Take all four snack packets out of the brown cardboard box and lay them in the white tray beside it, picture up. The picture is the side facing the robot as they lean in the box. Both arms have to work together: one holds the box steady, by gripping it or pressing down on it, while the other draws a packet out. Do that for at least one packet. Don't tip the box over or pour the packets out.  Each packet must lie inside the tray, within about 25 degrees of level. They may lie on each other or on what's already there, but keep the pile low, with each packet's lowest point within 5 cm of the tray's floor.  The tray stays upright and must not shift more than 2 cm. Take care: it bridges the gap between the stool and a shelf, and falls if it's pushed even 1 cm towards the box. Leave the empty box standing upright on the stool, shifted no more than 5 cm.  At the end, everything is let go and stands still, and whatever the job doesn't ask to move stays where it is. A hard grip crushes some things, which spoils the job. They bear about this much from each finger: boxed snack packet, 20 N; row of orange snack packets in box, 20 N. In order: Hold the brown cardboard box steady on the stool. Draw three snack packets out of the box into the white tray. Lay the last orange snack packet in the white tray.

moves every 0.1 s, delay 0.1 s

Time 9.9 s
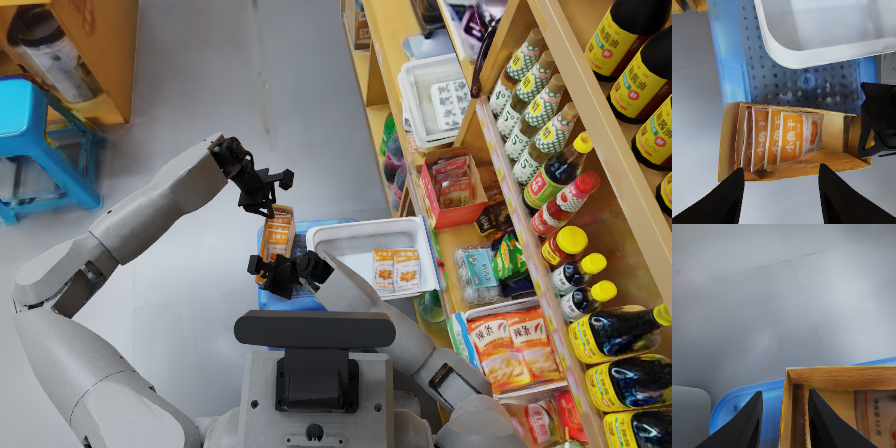C565 R446814345431572507513503599027e563790269 L456781383536591481494481402046e367724311

L499507496
L499502499
hold
L500497502
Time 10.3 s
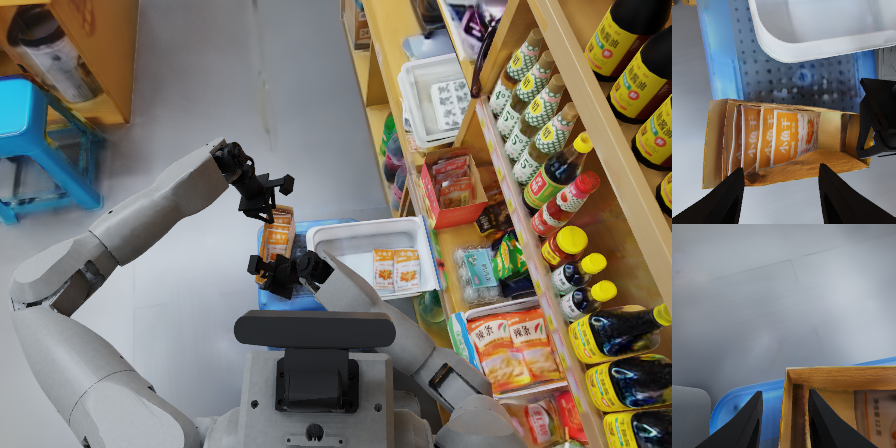C565 R446814345431572507513503599027e563790269 L456784382536591479494479402046e366723311

hold
L500502499
L501502499
L500502499
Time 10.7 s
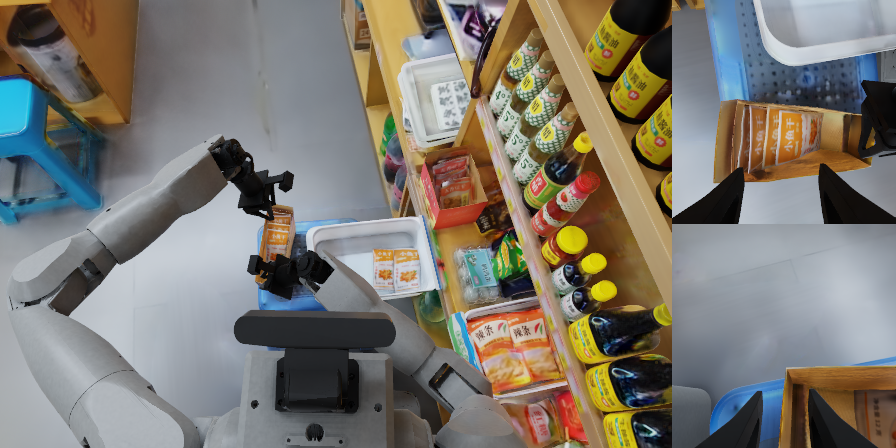C565 R446814345431572507513503599027e563790269 L456783382536591479494480402046e366722311

hold
hold
R500500501500500499495 L498506500
R500500501500500499495 L496511501499499500500
R500500500500500500492 L495513501
